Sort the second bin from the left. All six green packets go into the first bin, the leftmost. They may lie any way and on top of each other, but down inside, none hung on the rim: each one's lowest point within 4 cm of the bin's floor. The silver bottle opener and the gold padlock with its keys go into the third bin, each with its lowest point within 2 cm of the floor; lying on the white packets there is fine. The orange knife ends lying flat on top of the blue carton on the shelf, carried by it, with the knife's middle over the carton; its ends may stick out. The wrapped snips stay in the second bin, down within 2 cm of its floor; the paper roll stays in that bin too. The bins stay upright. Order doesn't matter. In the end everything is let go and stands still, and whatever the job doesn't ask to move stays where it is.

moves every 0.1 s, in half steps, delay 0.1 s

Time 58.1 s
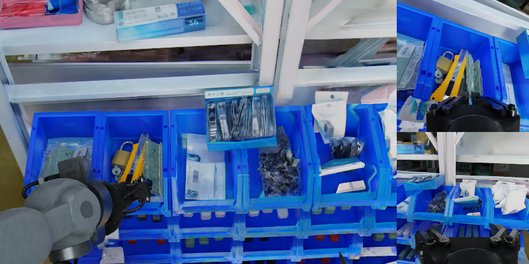C555 R566725353487528595599497515090e610710195 L480735387529572563592460503007e413632282

hold
hold
L498472500
L496444500
L492408504
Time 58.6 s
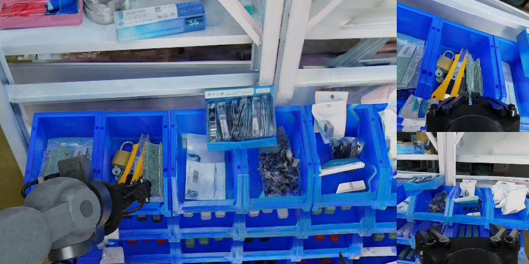C555 R566725353487528595599497515090e610710195 L479732386528573562592462503007e411629281

L490390505
L464402506e458476460
L438424504502500500493e452490455
L422460502500498504493
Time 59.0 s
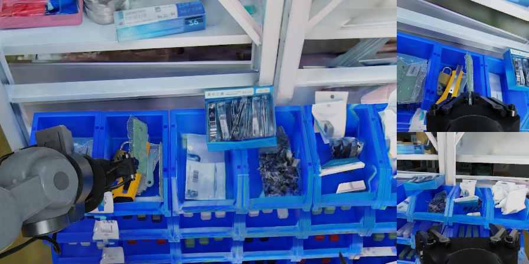C555 R566725353487528595599497515090e610710195 L470716386528574562593462504007e405623275

L432476504
L434488502502500504493
L424494502
L428490504500500504494e477508475
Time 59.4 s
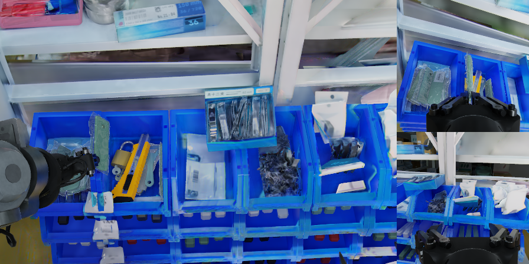C555 R566725353487528595599497515090e610710195 L457714385526575561594465503007e399622269

L428490504e479508477
L446514507502498502494
L462538504
L474544501
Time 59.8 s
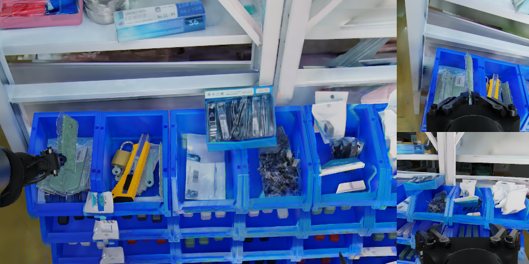C555 R566725353487528595599497515090e610710195 L445717385523576561595468503007e396624266

L486538501
L496528504
L504526504
L506520504
